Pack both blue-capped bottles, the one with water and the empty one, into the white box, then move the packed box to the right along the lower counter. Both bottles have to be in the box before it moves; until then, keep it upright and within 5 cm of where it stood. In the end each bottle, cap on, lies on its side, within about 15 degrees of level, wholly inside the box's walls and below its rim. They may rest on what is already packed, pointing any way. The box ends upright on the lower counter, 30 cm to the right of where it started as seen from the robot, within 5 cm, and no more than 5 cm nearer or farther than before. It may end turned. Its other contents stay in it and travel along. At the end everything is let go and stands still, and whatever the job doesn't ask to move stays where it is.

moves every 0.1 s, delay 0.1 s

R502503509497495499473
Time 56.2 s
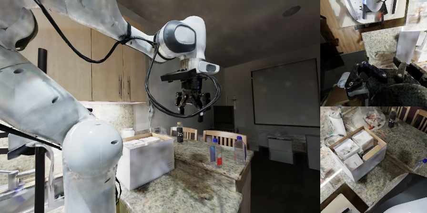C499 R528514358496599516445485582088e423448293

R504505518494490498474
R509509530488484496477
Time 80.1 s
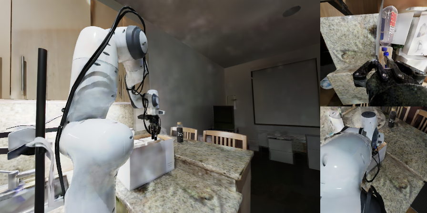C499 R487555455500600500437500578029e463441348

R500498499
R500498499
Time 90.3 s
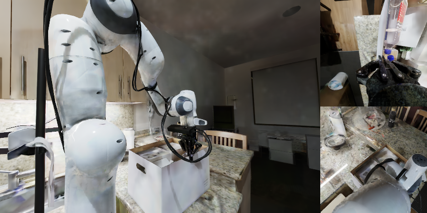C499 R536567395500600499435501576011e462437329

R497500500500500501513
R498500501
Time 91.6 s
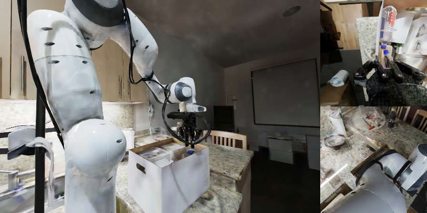C499 R536549396501600500435501576029e454436322

R500491500
R500498499
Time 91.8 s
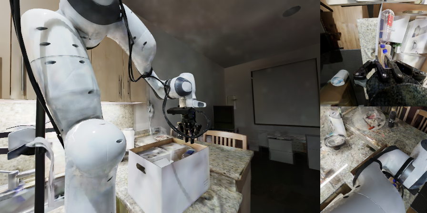C499 R536545396500600500435501576029e452436321

hold
hold
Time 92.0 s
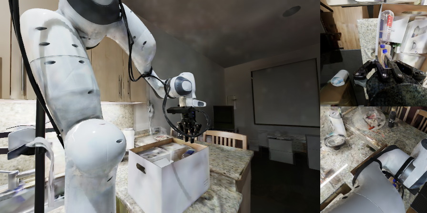C499 R536545396500600499435501576029e452436321

hold
hold
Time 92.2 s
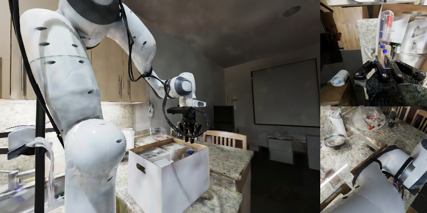C499 R536545396500600499435501576029e452436321

hold
hold
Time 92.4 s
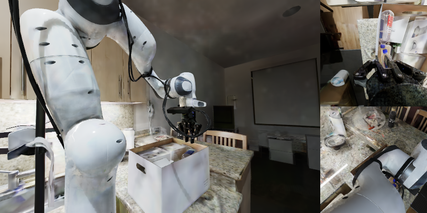C499 R536545396500600499435500576029e452436321

hold
hold
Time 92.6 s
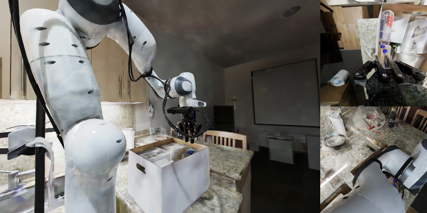C499 R536545396500600499435500576029e452436321

hold
hold
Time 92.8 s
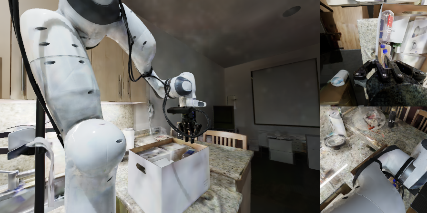C499 R536545396500600500435500576029e452436321

hold
hold
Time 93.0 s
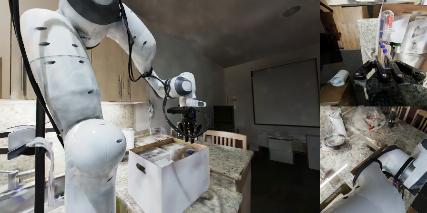C499 R536545396500600500435500576029e452436321

hold
hold
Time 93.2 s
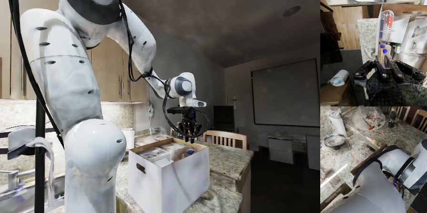C499 R536545396500600500435500576029e452436321

done
